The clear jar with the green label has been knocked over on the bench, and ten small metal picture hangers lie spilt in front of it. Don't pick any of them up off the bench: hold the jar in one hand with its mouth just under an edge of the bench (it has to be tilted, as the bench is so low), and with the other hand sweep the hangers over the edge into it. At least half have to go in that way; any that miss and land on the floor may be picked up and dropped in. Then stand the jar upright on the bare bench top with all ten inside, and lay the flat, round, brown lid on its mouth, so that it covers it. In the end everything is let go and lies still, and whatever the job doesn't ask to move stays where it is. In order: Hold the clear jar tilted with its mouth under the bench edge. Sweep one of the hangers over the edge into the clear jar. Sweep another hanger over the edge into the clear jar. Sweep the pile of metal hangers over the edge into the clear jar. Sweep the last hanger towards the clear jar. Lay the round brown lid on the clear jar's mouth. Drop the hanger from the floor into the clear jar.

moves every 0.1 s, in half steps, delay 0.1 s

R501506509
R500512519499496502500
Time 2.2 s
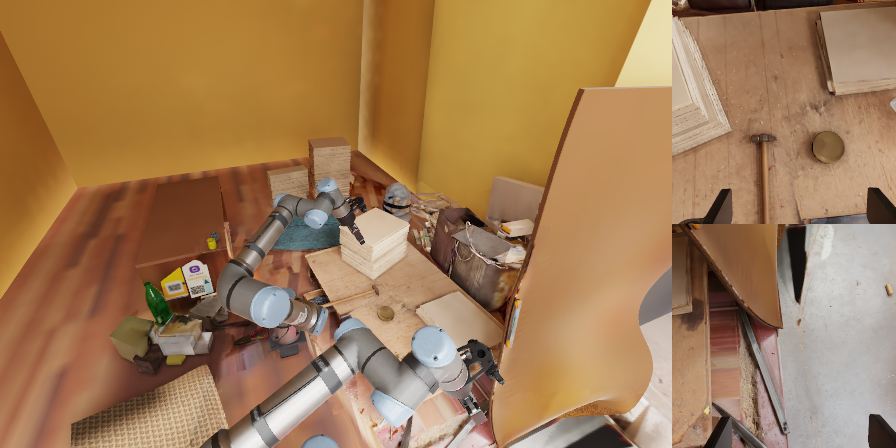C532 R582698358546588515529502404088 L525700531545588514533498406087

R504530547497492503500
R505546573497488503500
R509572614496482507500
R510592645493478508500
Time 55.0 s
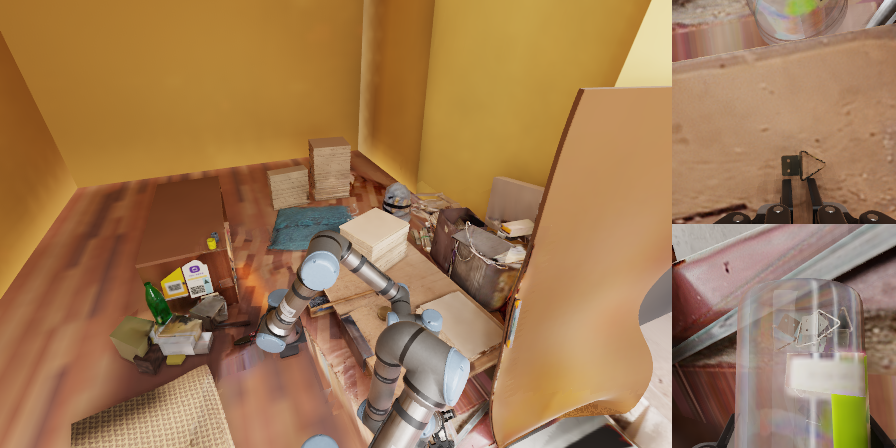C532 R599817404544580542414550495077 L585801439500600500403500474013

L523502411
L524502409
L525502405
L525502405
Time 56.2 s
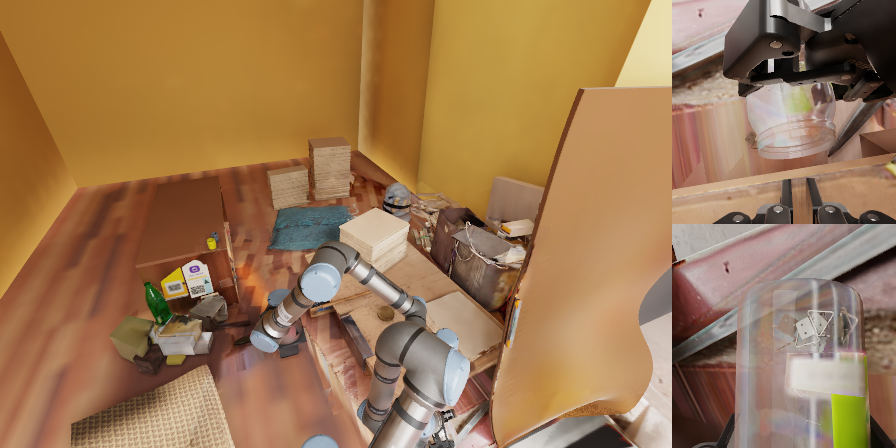C532 R599817404544580542414550495077 L590796419500600500404500473022

L451402632500482500491
L444396648500478500489
L444404642500480500489
L448412630500480500489
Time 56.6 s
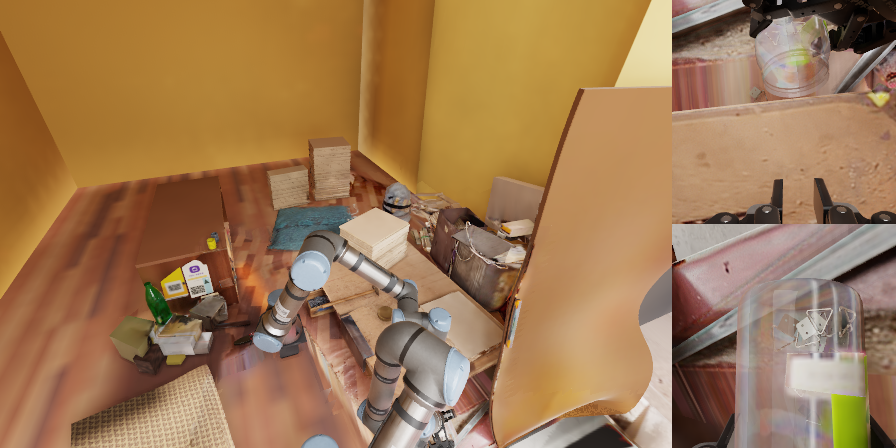C532 R599817404544580542414550495077 L585785433500600500406500467019

L459432600500486500500
L468450576500488500500
L479468548500494500500
L487482529
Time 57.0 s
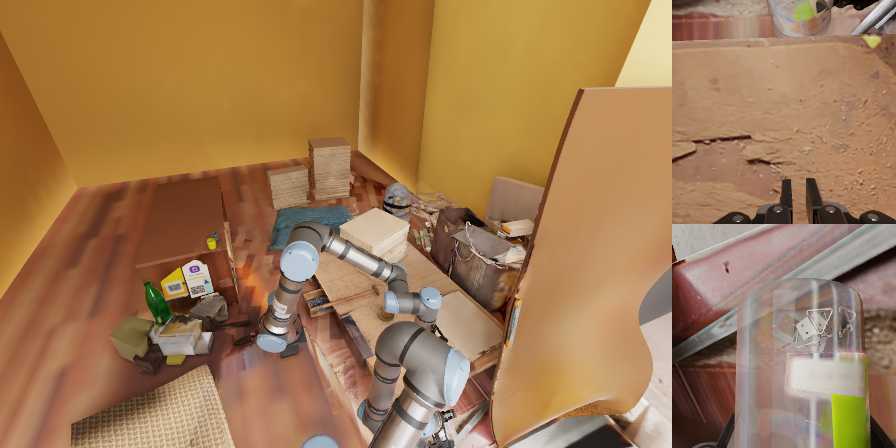C532 R599817404544580542414550495077 L579776447500600500408500460013

L493490515
L498496508
L499498504
hold
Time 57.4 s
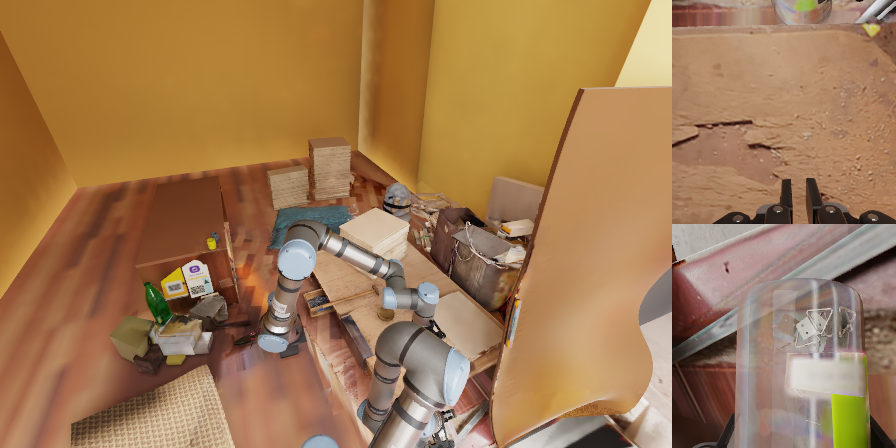C532 R599817404544580542414550495077 L579775449500600500408500460013

hold
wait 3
R502492492502502501490 L496502511500500500540
R507482485 L492504525500500500540
R511458478509502505490 L483510562500500500540
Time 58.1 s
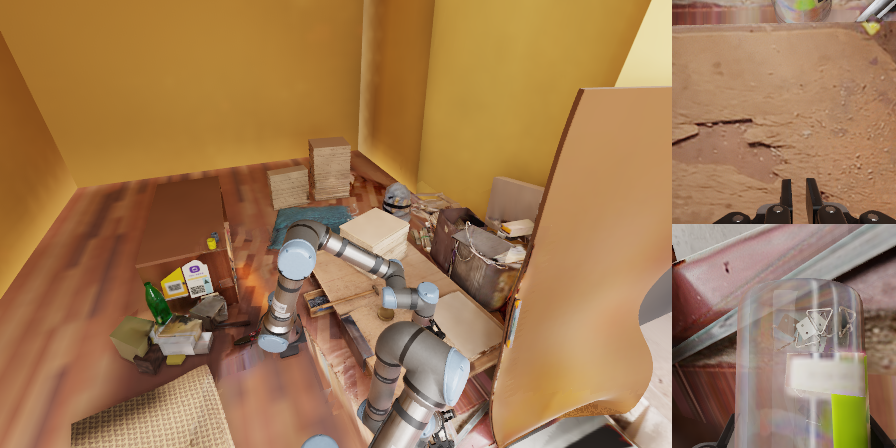C532 R599817403544580542413550495077 L578775449500600500408500460013

R514436475515502507490 L475514595500500500540
R510398486535500515490 L464520638500498500540
R506366500554500523490 L455524668500498500540
R499344516568500529490 L448526691500500500535
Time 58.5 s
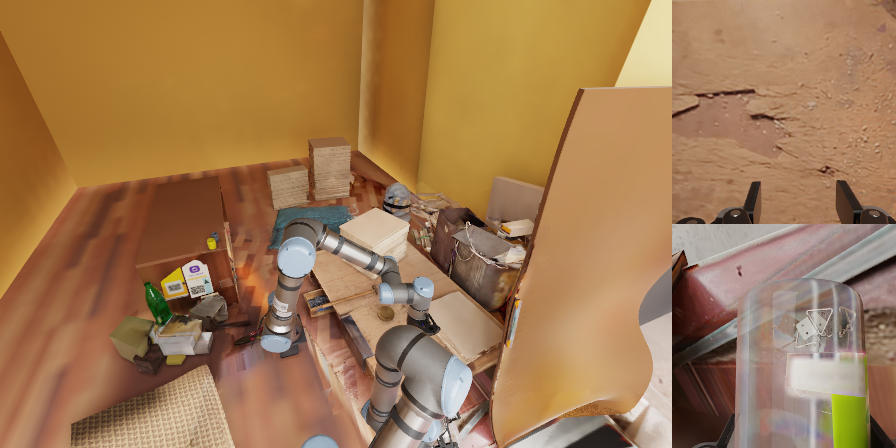C532 R600809401540578549411546500077 L575777462499600500409500460053

R497330530577500534490 L444528704500500500535
R489336551579500535490 L442530710500500500521
R481346568577500534490 L441530714500500500505
R468370597574502531490 L443536700
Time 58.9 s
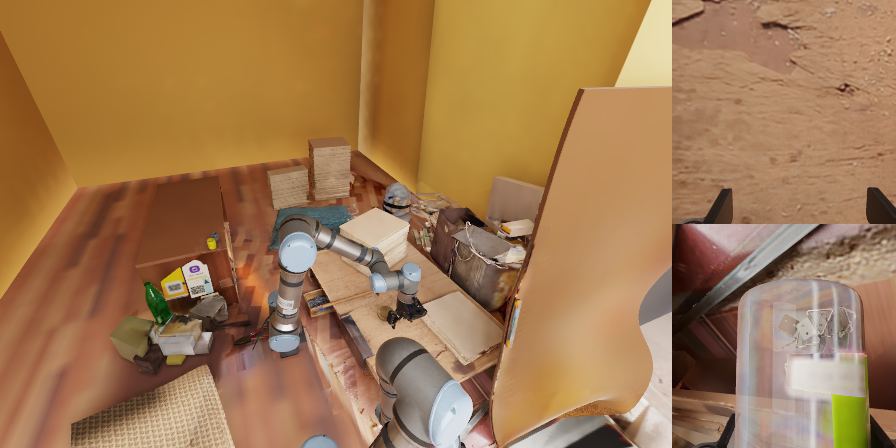C532 R600792405532566568406533512077 L569780483499600500409499460087

R459390621572502530490 L446542689
R446418649567504529490 L453552655
R435442671563504528490 L461560626
R436464667556504523490 L471560589
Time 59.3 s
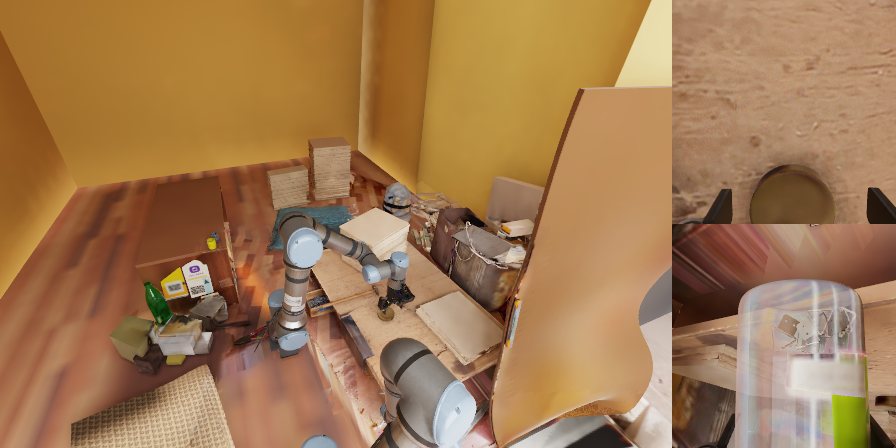C532 R595777421525543586403514521077 L562785508499600500409500460087

R437478657548502521490 L479560563
R451500619535502515490 L486544538
R464518585526502510490 L491530522
R478532552515500507490 L496518511
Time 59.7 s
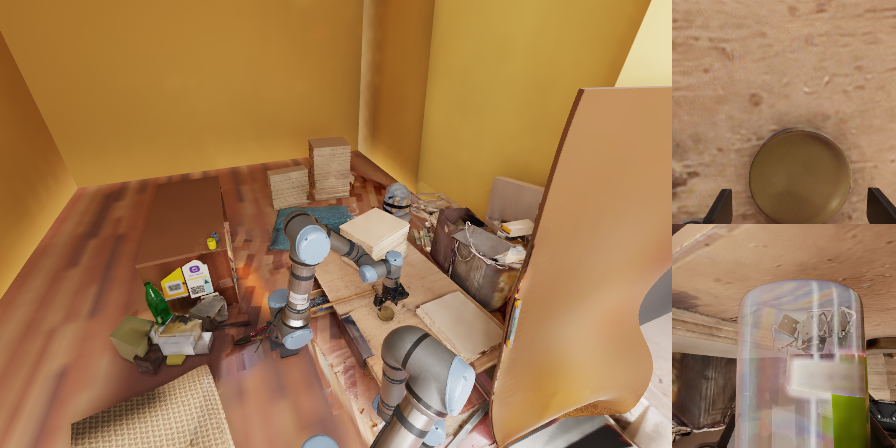C532 R588775439524529593403503524077 L560791515499600500409500460087

R489542530510500503490 L498510506
R493540515 L499506502
R498536508
R499524504
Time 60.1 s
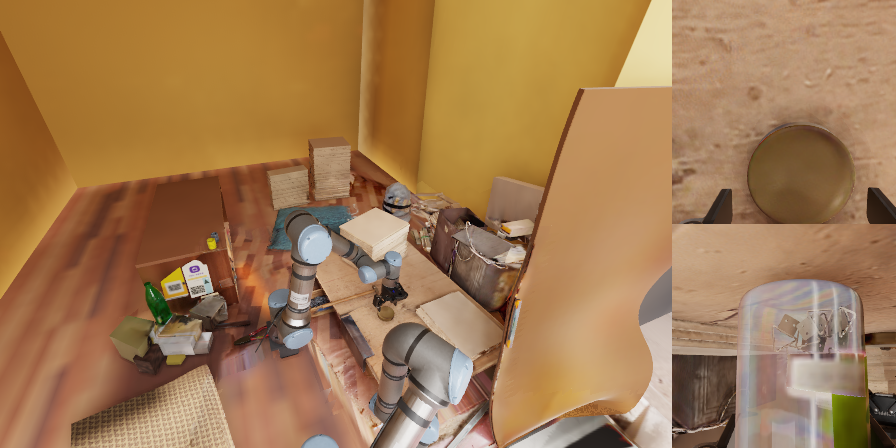C532 R587779442523525594403500524077 L560792516499600500409500460087

R499516502
R500508500
R500504500
hold
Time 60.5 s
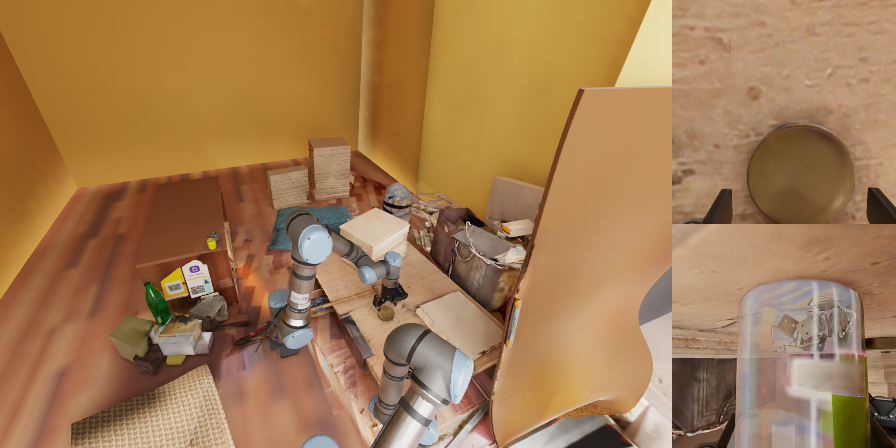C532 R587781442523525594403500524077 L560793516499600500409500460087

hold
hold
R500504500499500502514 L500506500
R500504500499500502512 L499512498
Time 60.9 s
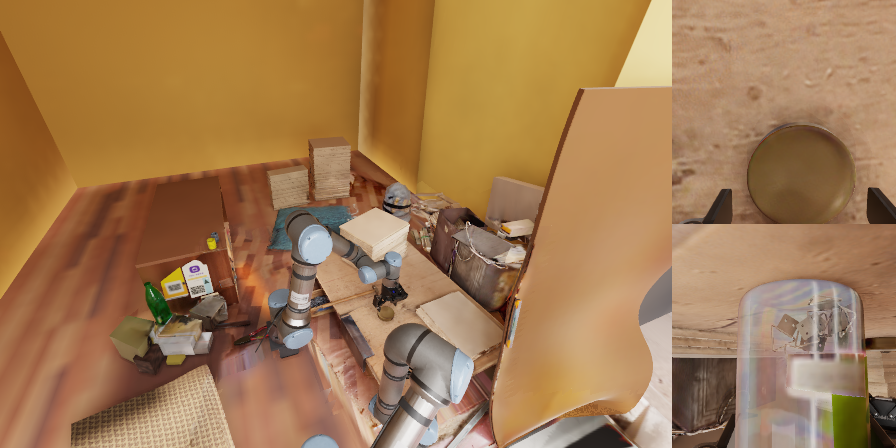C532 R587781442523525594403500524077 L560793516499600500409500460087

R500504500499500502512 L499526498
R500504500499500502512 L497538497
R500504500500500500510 L497546497
L499548498
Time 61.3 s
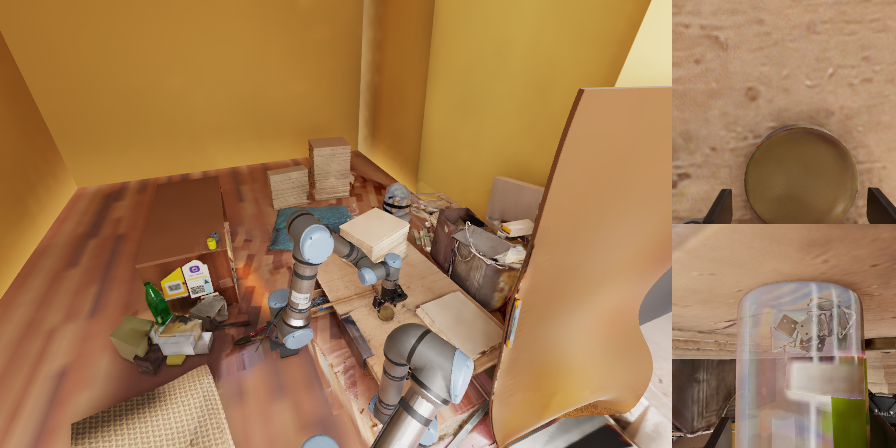C532 R587781442523525594403500524088 L559795516499600500409500459087

L499542498
L501536498
L501524498
L501516498
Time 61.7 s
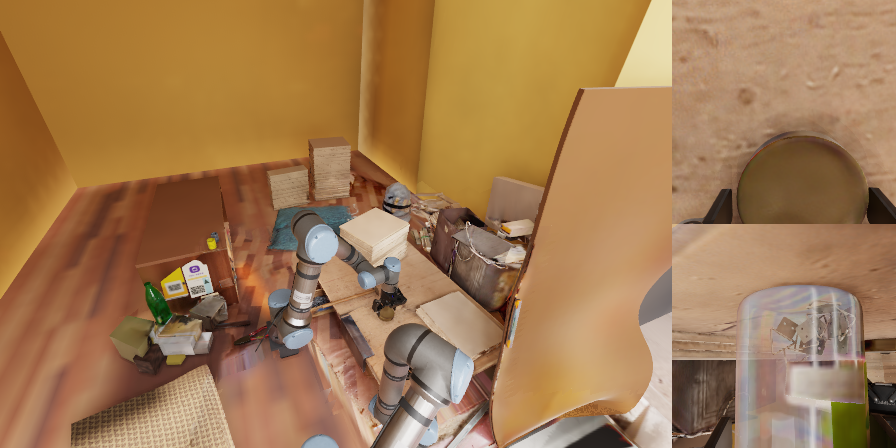C532 R587782442523525594403500524088 L559801515499600500409500459087

L500508500500500500460
L500504500500500500460
L500502500500500500460
hold
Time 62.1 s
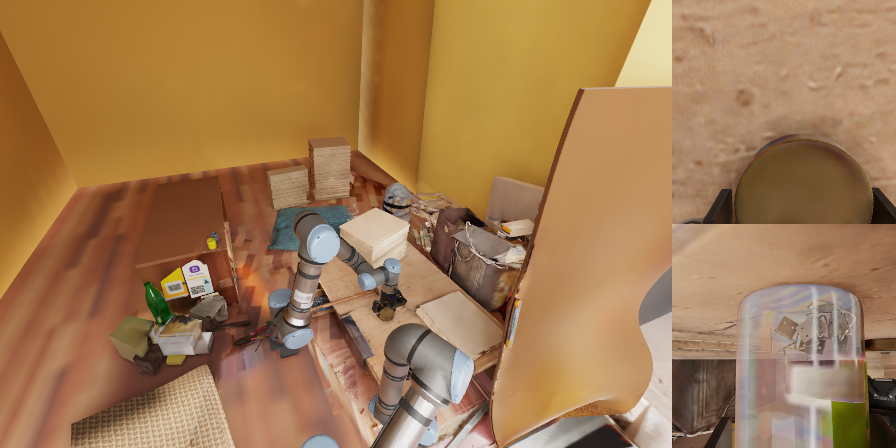C532 R587782442523525594403500524088 L559802515499600500409500459084

L498502499500500500460
L498502499500500500460
L498502499500500500460
hold
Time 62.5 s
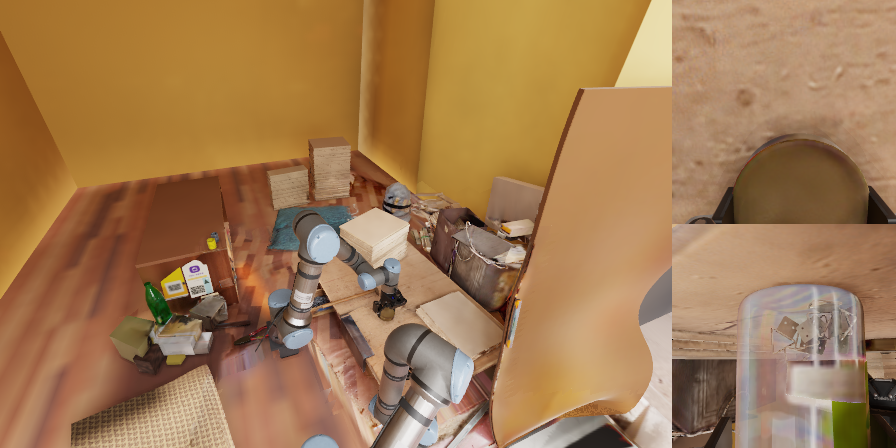C532 R587782442523525594403500524088 L559802515500600500409500459081

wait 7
R497496489 L499486498
R496492480 L499474496
R487482452 L502434488
R482472428 L507396483
R478468401496500501500 L514360460
R476468382489500503500 L519336437
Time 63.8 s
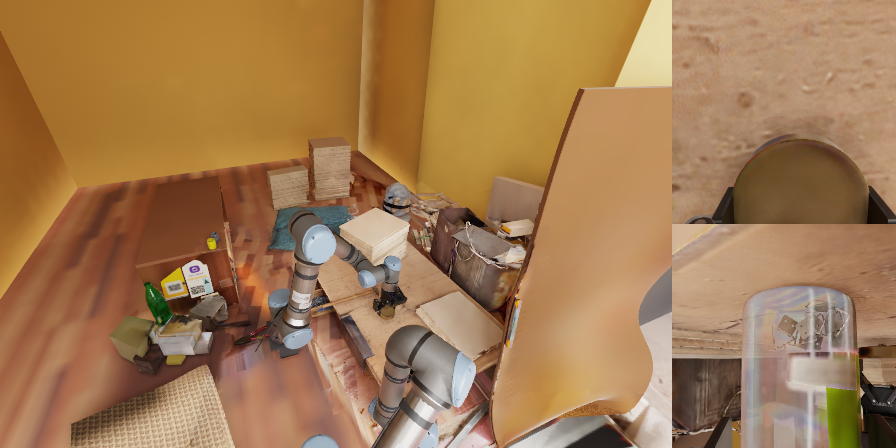C532 R585780436523525594403500524088 L559794514499600500409499459080

R480476360470500508500 L527338397
R485486343455500511500 L535346366
R490498328439500515500 L541364333
R492504315428500518500 L548378310
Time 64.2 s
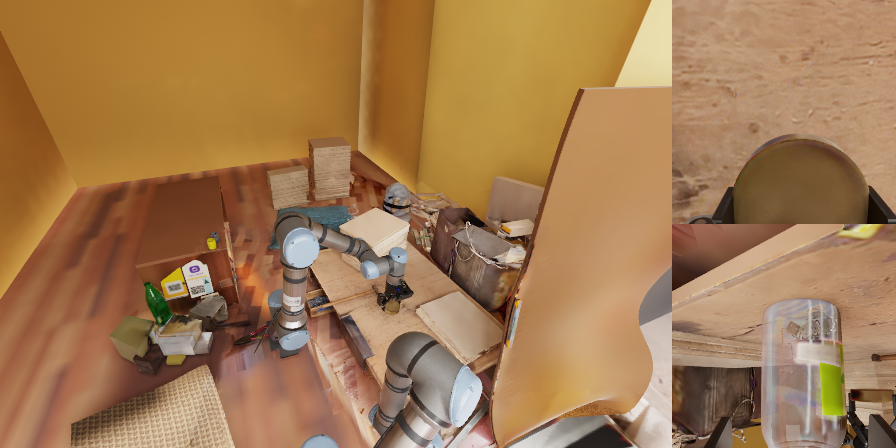C532 R584777419523538589403500525088 L563776501499600500409499459080

R492510322427500520500 L555398293
R489512329427500520500 L560414284
R490510357438500517500 L563438295
R488508381450498514500 L563460308
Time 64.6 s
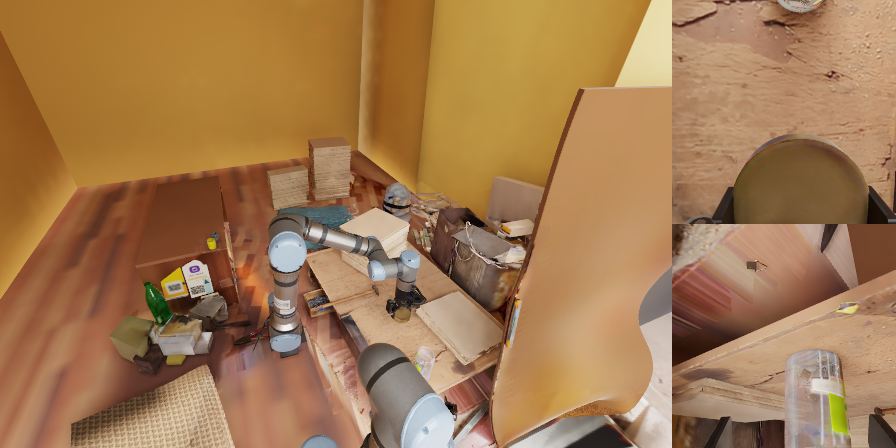C532 R584778401520563575403500525088 L570764477499600500409500459080

R490506417465498510500 L553476347
R492502450479498506500 L543488381
R496502474489500503500 L528494423
R500500487 L517496453
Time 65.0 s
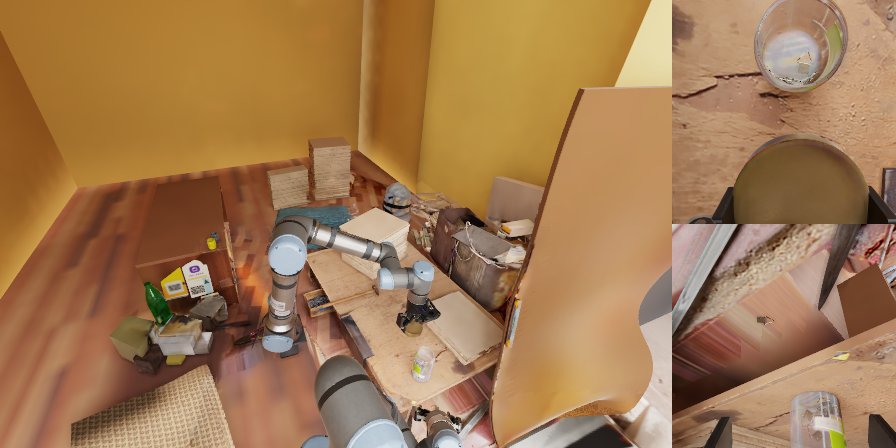C532 R583779391516574566403500524088 L576761459499600500409500459080

R500500494 L510496476
L506496487
L504498495
hold
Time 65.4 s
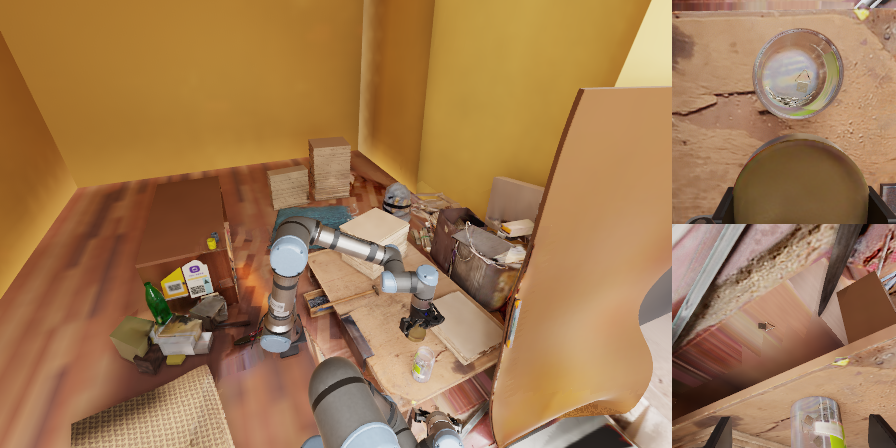C532 R583779390516575565403500525088 L577761456499600500409500459080

hold
L499500504
L499500504
L499500504
L497500503
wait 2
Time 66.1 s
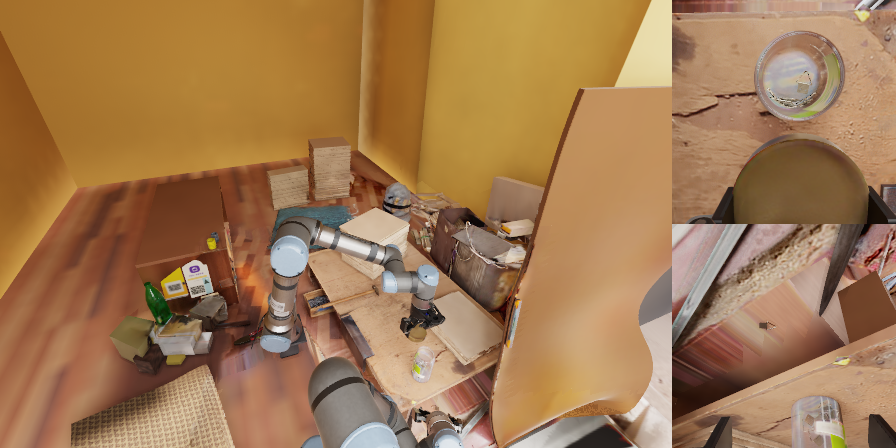C532 R583778390517574565403500525088 L577761456499600500409500459080

hold
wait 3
R509506505500492500500 L497500510
R518512510498484499500 L492500519
R545530522496462499484 L479500548
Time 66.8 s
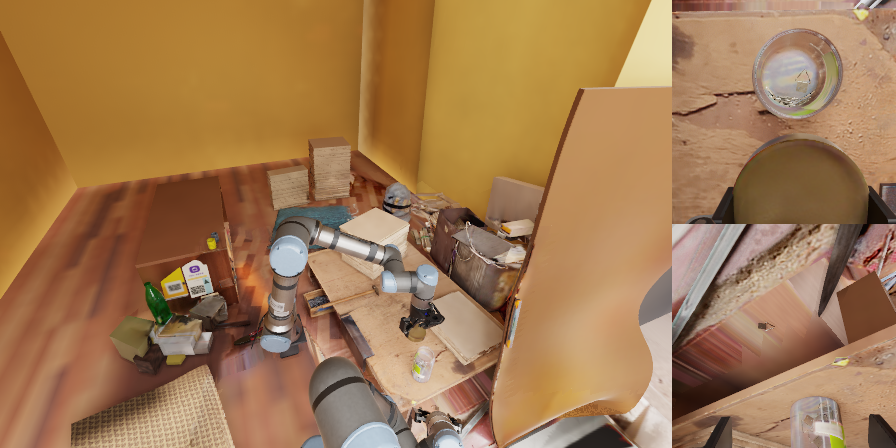C532 R583779390515575565403500523088 L577761457499600500409500459080

R570544532494444498484 L469500574
R595562544490424497469 L457500600
R614574552490408499469 L447500620
R625584555488398498468 L441500631
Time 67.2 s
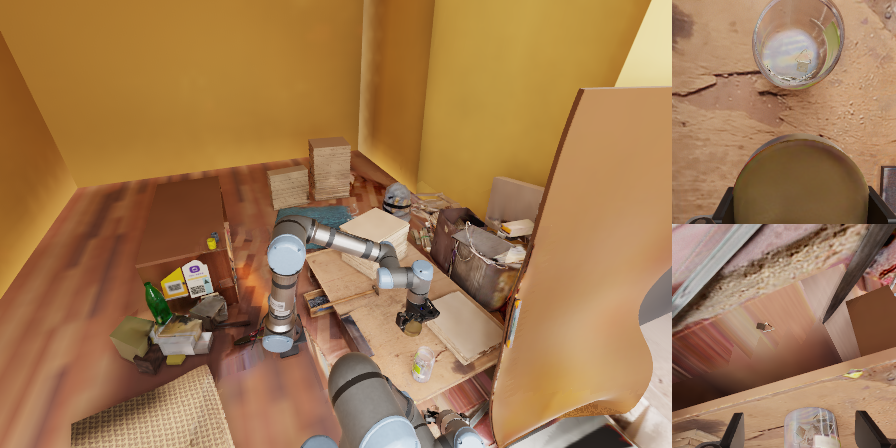C532 R592785395500577564400501499072 L573761466500600500409500459080

R631588559488392498470 L437500638
R614588558490404499473 L438500636
R594588556492416498475 L439500630
R561584554494436498488 L451502606
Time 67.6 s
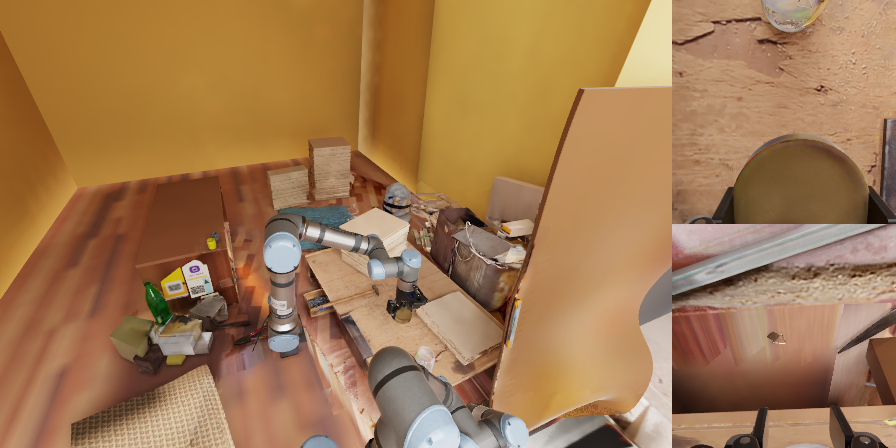C532 R607796402475580555409500458042 L566761482500600500409500459080

R535582550496452499490 L460502584
R509582551498470499500 L475502555
R491584550498482499500 L483500535
R478586550500490500500 L492500519
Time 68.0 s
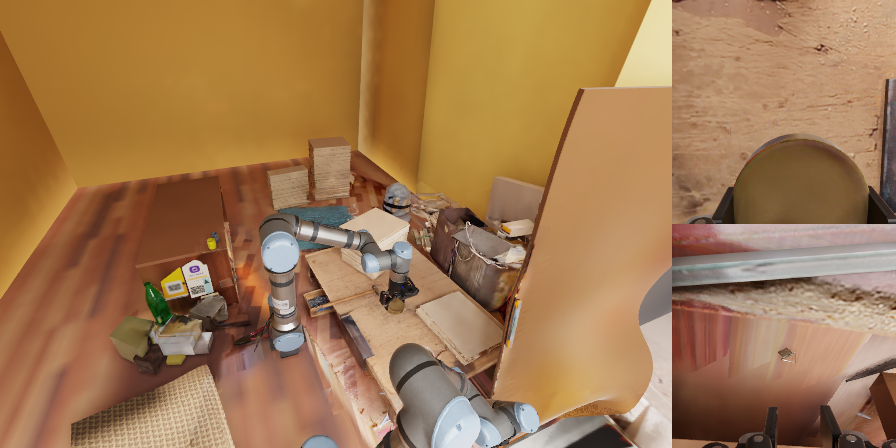C532 R610806408466581548419500442032 L561761491500600500409500459080

R472586550 L495500509
R466586550 L498500506
R461586551
R466576544
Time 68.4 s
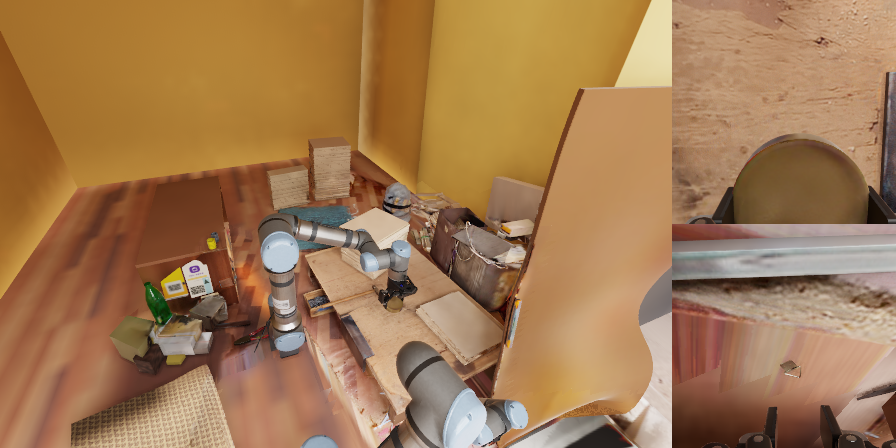C532 R608815413465581547420500440032 L561761492500600500409500459080

R471564539
R479544527
R486528517
R493516508
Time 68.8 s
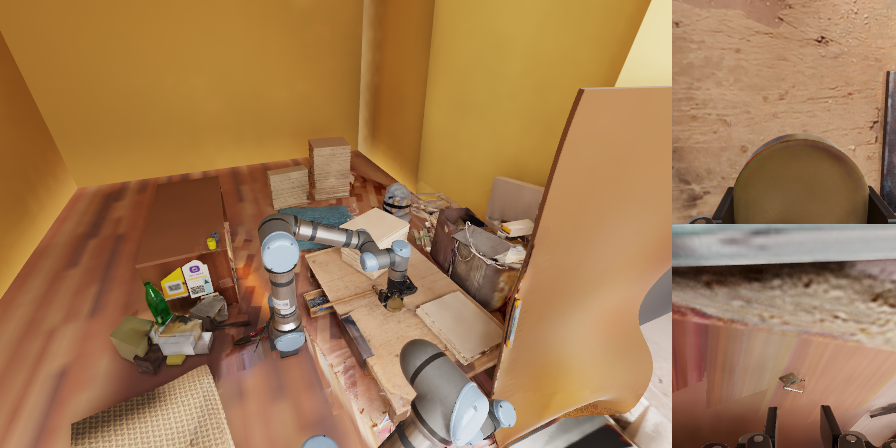C532 R604823418465581547420500440032 L561761493500600500409500459080

R496508505
R499504502
hold
hold
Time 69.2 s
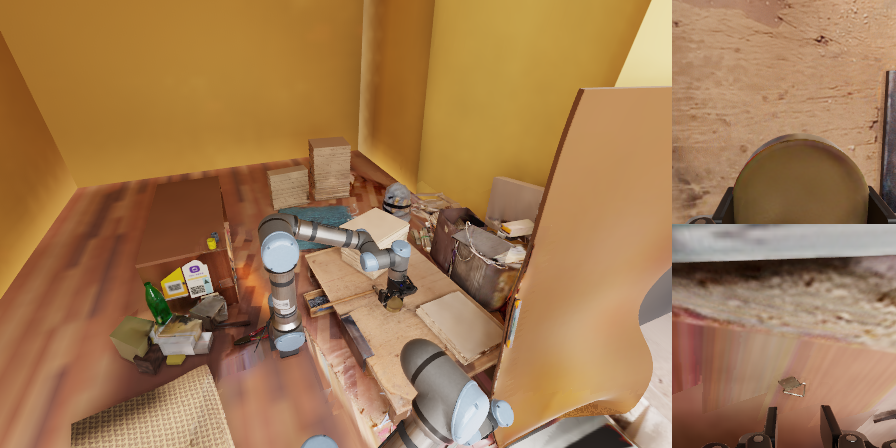C532 R604824418465581547420500440032 L561761493499600500409500459080

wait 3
R496504505
R492510512
R486518517
R483524522
R483526520
R486524519
